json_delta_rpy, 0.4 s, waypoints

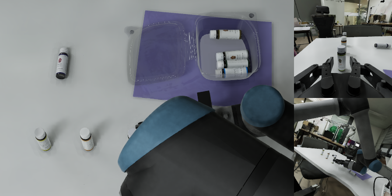R 572 -25 46, -9 97 -22, 100 9 0, 43. Camera 150 -34 1007, 48 0 -88, 1 -100 0

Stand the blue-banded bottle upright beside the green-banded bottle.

{"arm": {"position": {"x": 32.8, "y": -55.7, "z": 40.3}, "rotation": {"roll": -11.6, "pitch": 8.3, "yaw": -12.2}, "grip": 0.03}}
